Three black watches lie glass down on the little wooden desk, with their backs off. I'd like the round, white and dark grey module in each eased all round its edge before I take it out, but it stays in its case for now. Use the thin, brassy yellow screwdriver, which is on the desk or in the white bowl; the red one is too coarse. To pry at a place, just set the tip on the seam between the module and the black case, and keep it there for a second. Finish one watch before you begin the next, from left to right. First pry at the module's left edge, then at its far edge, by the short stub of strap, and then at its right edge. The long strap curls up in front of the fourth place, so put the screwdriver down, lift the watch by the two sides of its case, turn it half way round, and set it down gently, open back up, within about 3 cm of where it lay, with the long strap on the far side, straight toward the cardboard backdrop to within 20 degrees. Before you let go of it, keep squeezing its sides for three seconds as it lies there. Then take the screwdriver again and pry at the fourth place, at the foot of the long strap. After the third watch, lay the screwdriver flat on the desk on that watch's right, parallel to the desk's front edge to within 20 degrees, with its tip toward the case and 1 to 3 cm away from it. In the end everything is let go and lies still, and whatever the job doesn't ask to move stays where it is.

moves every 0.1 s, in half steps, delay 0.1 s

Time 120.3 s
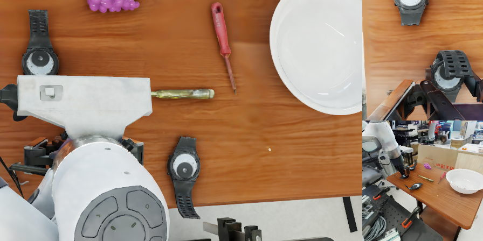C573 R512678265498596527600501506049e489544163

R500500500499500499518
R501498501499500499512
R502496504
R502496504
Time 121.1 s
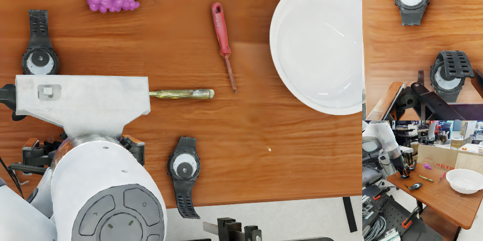C573 R512678265498596526600500506067e489544163

hold
hold
R500472483
R501442470
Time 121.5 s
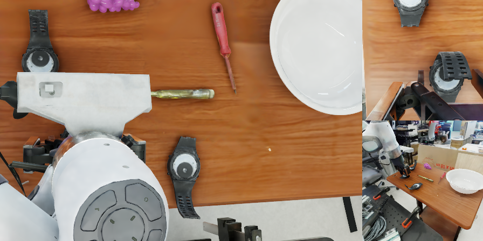C573 R512678265498597526600500506067e489544162

R500428462499486501500
R497424451494472506500
R507436455490460510500
R520446464489450512500
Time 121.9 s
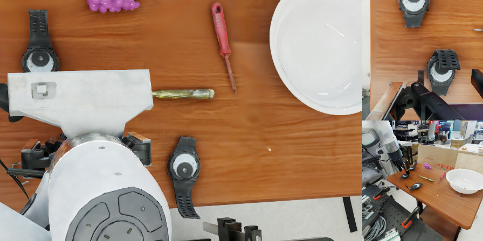C573 R512668264500596526599496512067e491540157

R535458481489444514500
R541468492490442516500e610422550
R541478503492440517470e606434560
R540484510495440520470
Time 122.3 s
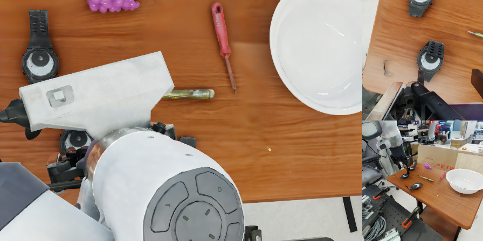C573 R518662263493598520593499536065e499531159

R536486520498440520473
R532488528500440520482
R528490532503440520492
R528494535505440518500
